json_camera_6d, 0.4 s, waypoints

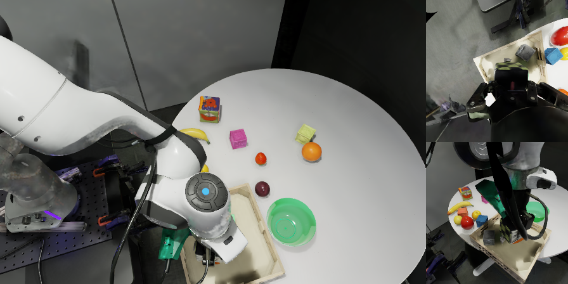R -6 269 761, 1 55 84, 7 -84 54, 68. Camera 959, 0 -54 -84
{"arm": {"position": [-0.006, 0.269, 0.761], "rotation": [-0.998, -0.048, 0.046, 0.065, -0.837, 0.543], "gripper": 0.068}}

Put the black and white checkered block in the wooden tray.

{"arm": {"position": [0.007, 0.329, 0.813], "rotation": [-0.998, -0.047, 0.029, 0.055, -0.839, 0.541], "gripper": 0.028}}
